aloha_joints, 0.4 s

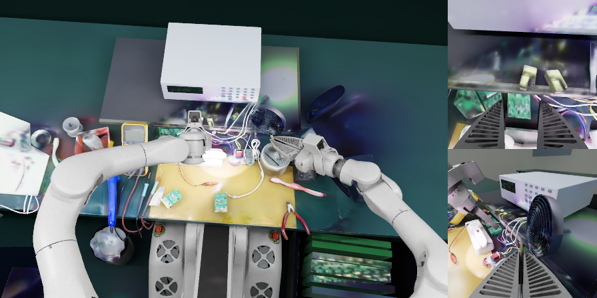R joints -19 -74 -96 -92 66 5 28, 616 -179 132, 53 70 -48, 80 -60 -1, 4. L joints -3 28 115 -87 -140 7 54, 657 83 53, 50 4 -86, 6 -100 -1, 60. Camera 58 -17 1316, 40 0 -92, 5 -100 2
[-0.054, 0.490, 2.013, -1.516, -2.441, 0.125, 0.939, 0.50, -0.338, -1.291, -1.672, -1.603, 1.158, 0.085, 0.496, 0.03]

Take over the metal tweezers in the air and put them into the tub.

[-0.051, 0.464, 2.020, -1.466, -2.445, 0.127, 0.911, 0.50, -0.357, -1.269, -1.678, -1.572, 1.154, 0.109, 0.497, 0.00]
